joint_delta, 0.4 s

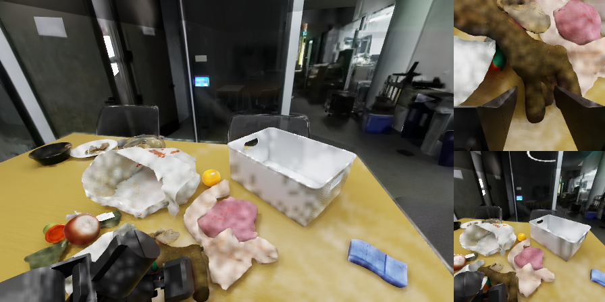R joints -31 63 47 -37 -17 -55, 277 -108 51, 65 -4 -76, 36 -86 35, 50. Camera 118 -322 480, 82 33 -46, 36 -93 -3

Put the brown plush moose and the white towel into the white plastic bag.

R499518478540500499501
